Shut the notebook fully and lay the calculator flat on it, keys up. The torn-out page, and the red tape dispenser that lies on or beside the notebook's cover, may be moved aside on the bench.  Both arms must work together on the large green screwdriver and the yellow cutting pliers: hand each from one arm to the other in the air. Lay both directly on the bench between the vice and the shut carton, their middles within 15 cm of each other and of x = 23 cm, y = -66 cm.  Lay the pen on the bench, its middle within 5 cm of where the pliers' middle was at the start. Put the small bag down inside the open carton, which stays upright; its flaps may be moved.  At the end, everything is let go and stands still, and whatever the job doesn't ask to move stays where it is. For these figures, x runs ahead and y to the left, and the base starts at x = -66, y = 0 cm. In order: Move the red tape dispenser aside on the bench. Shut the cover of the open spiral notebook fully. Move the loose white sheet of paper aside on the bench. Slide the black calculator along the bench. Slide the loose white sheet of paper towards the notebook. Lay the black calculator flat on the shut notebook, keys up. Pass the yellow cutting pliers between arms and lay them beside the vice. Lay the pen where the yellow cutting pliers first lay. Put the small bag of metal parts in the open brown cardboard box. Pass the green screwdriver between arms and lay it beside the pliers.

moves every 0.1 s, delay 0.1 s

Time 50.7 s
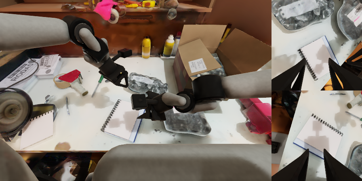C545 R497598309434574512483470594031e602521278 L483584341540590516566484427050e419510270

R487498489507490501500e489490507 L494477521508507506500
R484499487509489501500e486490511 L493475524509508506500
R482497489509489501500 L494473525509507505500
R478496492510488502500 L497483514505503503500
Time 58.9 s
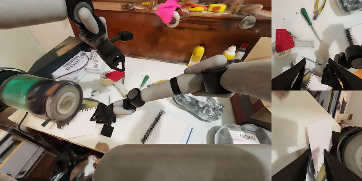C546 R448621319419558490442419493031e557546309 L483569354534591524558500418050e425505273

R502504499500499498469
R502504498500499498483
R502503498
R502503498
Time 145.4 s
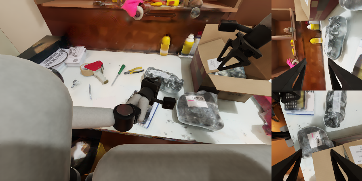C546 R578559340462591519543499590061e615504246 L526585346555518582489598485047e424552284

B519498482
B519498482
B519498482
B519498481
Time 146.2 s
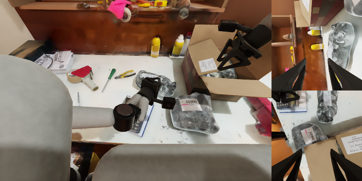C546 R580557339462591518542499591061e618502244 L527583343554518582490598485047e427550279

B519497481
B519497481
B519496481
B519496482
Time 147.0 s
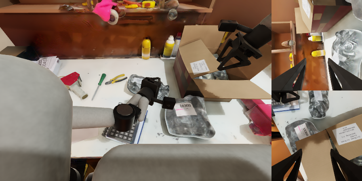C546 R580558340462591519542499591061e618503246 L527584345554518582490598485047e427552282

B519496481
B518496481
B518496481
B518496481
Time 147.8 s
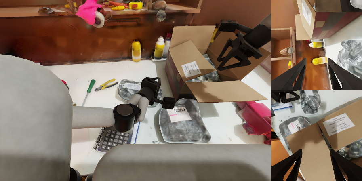C544 R575554339462591519543499590061e611499245 L522580345555518581489598485047e421547282

B514497487
B509498492
hold
hold
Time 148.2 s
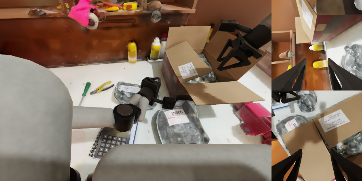C546 R578561342462591518542499591061e616506248 L526587347554518582490598485047e425555283

hold
hold
L485503504493498498500
L471505507486497495500
L471507506488496497500
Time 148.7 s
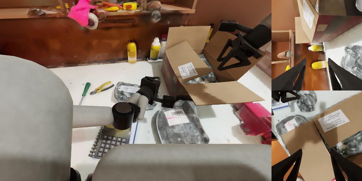C546 R578561342462591518542499591061e616506248 L524586348555520581493598480047e424554281

L470511504487496498500
L469510504483496495500
L473505505489496497500
L472508504488496498500
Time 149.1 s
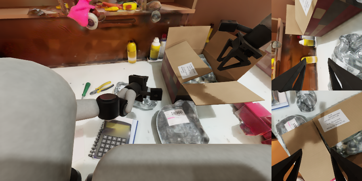C546 R578561342462591518542499591061e616506248 L512589351551532580499593463047e417547274

L471511503483496495500
L461508508482494495500
L461509506481495495500e495465485
L461510506483494496500e498467487
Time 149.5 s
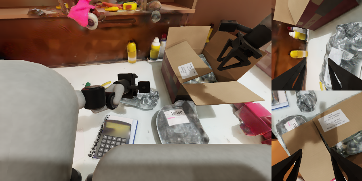C546 R578561342462591518542499591061e616506248 L501592352551545573509582443047e414539268

L458506510487492498500
L466505507489494498500
L465506508488493498500
L463506508486492498500
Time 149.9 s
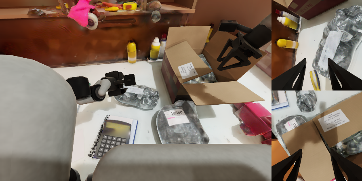C546 R578561342462591518542499591061e616506248 L487596355548557567518568429047e413530264

L470504506489494498500
L470503506490494498500
L467506506487493497500
L469504507489493499500
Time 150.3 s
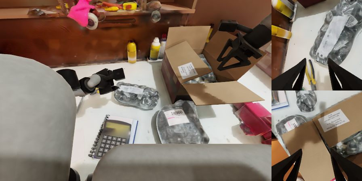C546 R578561342462591518542499591061e616506248 L475598357545567560526554420047e413527262

L469503506490493499500
L469504505488494497500
L464505508489493498500
L464505508488490499500
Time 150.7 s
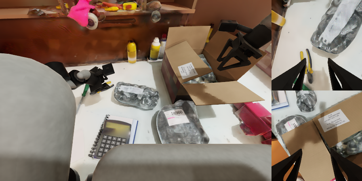C546 R578561342462591518542499591061e616506248 L462601360541575552534540415047e413525261

L468505506486489499500
L465504508485488499500
L467505508485488499500
L469505507486488499500
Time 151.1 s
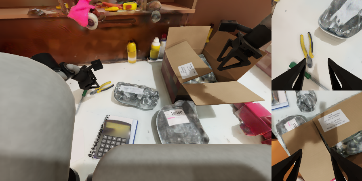C546 R578561342462591518542499591061e616506248 L447603363534584542548523415047e413525263

L475504507488490499500
L480503506490492499500
L491501503495496499500
L493500502496497499500
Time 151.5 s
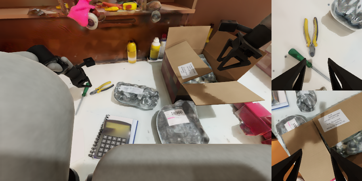C546 R578561342462591518542499591061e616506248 L437605365530590533559510420047e414527267

L490501502495497500500
L488501504495496500500
L490500503496497500500
L493500503497497500500
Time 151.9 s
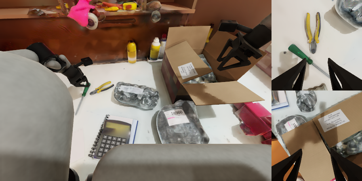C546 R578561342462591518542499591061e616506248 L433606365529591528562504422047e415529270

L493500502498497500500
L493500502498498500500
L492500502497498500500
L493500502497498501500
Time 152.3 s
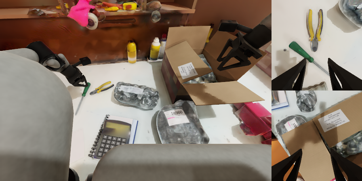C546 R578561342462591518542499591061e616506248 L430607366529592526565501424047e415530271

L497499502
L500498501
L499498500
L498498500
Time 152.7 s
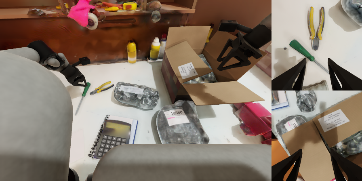C546 R578561342462591518542499591061e616506248 L429607366528593524566500425047e415531272

L498498500
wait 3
L502514503503500497495
L505528506505501494495
L507538504505501492500
L509540503504501492500
L511537507505502492500
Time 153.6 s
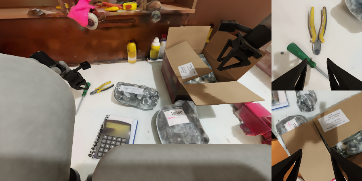C546 R578561342462591518542499591061e616506248 L430616368534589529564500423042e415536273

L509528507505501494500
L509524504502500497500
L510521506
L508515507
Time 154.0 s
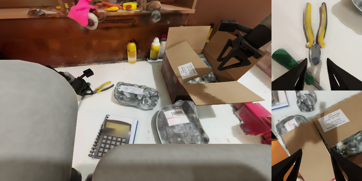C546 R578561342462591518542499591061e616506248 L433628370541586532563499423042e416544275

L506509504
L502504501501500500460
L499501502501500501460
L500500502501500500473
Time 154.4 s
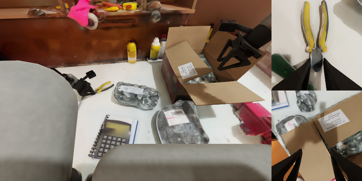C546 R578561342462591518542499591061e616506248 L434631371541585532563499422027e417546277

L500501501501500500474
L501500501501500500474
L501492500
L501483500
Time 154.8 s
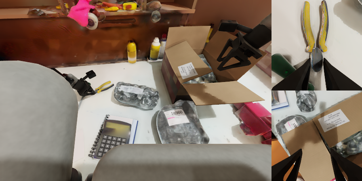C546 R578561342462591518542499591061e616506248 L434631372541585532563499422027e417546276

L502470500
L499460502
L499471502
L502488500
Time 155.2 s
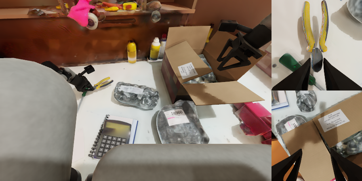C546 R578561342462591518542499591061e616506248 L434621372540585534563501422027e416541275

L504499498
L505500498
L504499498
L504499498
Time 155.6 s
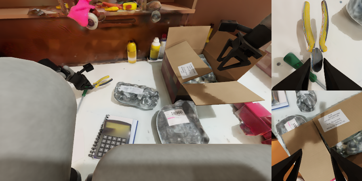C546 R578561342462591518542499591061e616506248 L434619372540585534563501422027e415540275

L504499499
L502498499
hold
hold
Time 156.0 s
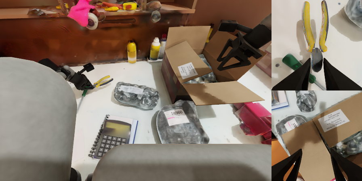C546 R578561342462591518542499591061e616506248 L435619372541585534563500422027e415540275

hold
hold
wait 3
R488506501500497503525 L506486497500502501490
R476512502500494505525 L513473494499503501490
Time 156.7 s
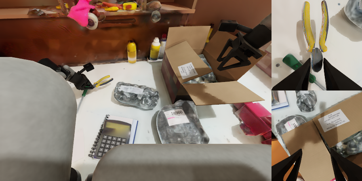C546 R578561342461590518542499591067e616506248 L435619372541585533563500422027e415539274

R468517502500492507514 L516463495500505500490
R479511502500495505500 L508474499502503501490
R476510501501494505500 L512485494501505501490
R470513502501492506500 L522489488500509501490
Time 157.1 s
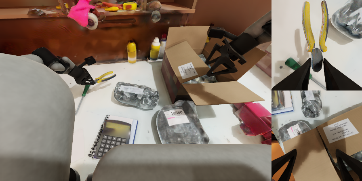C546 R570567343454587515535503594085e617510253 L441608370542585531558501418027e415533272

R464516501501491507500 L527488486499511500490
R466517500500492507500 L528488488501511501490
R467515501501493506500 L527492487501512501490
R466516502502493506500 L532495485501513501490
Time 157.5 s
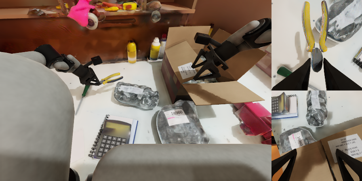C546 R558573344445583511526505597085e619515258 L452604364547585523546499411027e415530270

R477510501502495504500 L519498490501508501490
R479510501502496504500 L520498491501508500490
R476511503502495504500 L523499488501510501490
R468515502502493505500 L533499484500512501490
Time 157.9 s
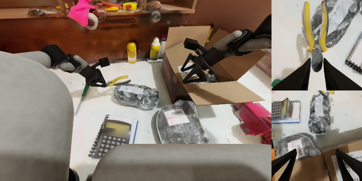C546 R548577345439579508519505598085e619520264 L461603359549585517534500406027e415530270

R477511501501495504500e497508513 L525500489500508500490
R477510502502496505500e496508512 L523499492501509500490
R475509507505495506500 L525500489501512501490
R471509507505494507500 L530500486501514500490
